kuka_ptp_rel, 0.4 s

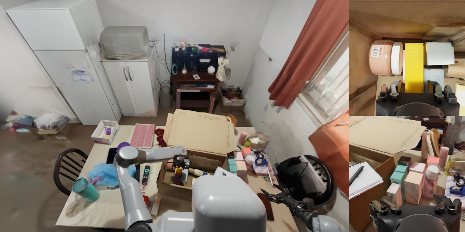R joints 42 -55 -66 123 55 -34 -51, 294 -456 305, 75 30 -60, 36 -93 -2, 89. L joints 143 65 -88 -92 -162 28 -57, 484 79 104, 13 1 -99, -12 -99 -3, 59. Camera -67 71 1271, 70 4 -72, 5 -100 -2

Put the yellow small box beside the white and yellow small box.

L: PTP_REL {A1 3.28, A2 -0.23, A3 -1.51, A4 1.42, A5 2.36, A6 0.08, A7 -0.07}
L: GRIP(59.3)
